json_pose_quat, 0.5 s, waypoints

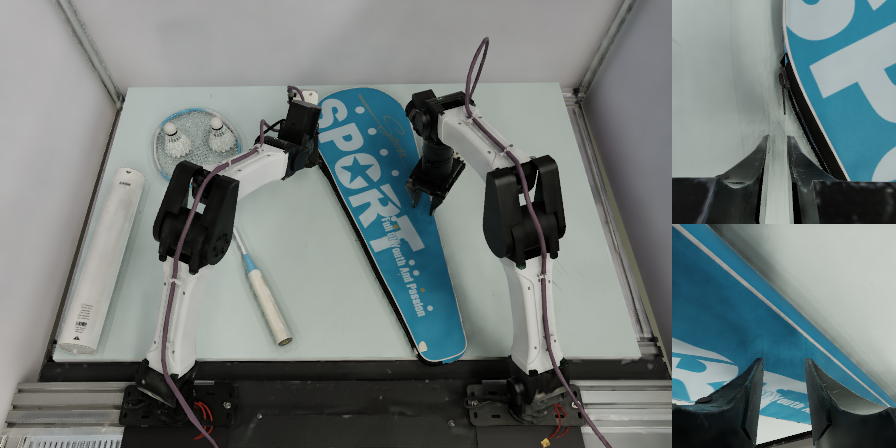R 390 -160 54, 2 -9 -100, -55 -83 6, 33. L 542 98 36, 75 -3 -66, -4 -100 -1, 11. Camera -183 3 947, 51 2 -86, 0 -100 -2
{"right": {"position": [0.390, -0.160, 0.054], "rotation": [0.040, 0.957, -0.287, 0.024], "gripper": 0.033}, "left": {"position": [0.542, 0.098, 0.036], "rotation": [0.005, 0.910, -0.022, 0.414], "gripper": 0.011}}

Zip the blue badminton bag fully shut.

{"right": {"position": [0.389, -0.145, 0.039], "rotation": [0.014, 0.960, -0.277, 0.022], "gripper": 0.032}, "left": {"position": [0.543, 0.101, 0.036], "rotation": [0.000, 0.910, -0.018, 0.414]}}
